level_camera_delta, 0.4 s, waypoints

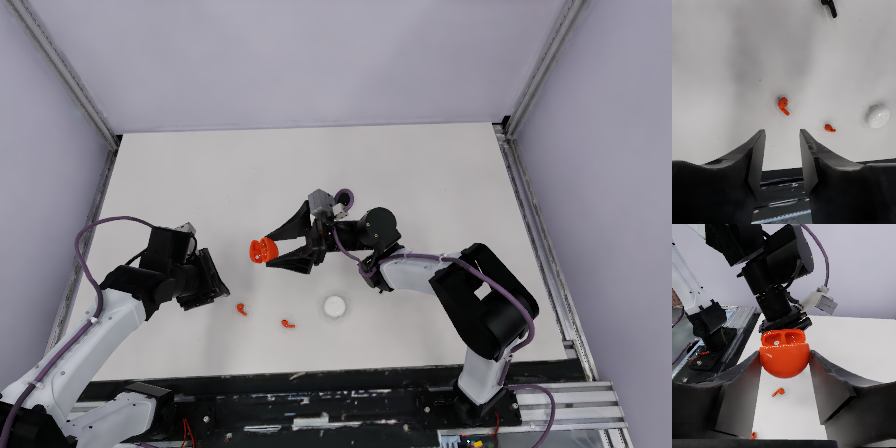R -116 675 340, -97 -19 -16, -17 0 99, 49. L -252 820 309, 18 89 43, 91 -31 27, 35. Camera 918, 0 86 50, 100 0 0

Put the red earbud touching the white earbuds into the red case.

R498497501501500501458 L508532498460439502499
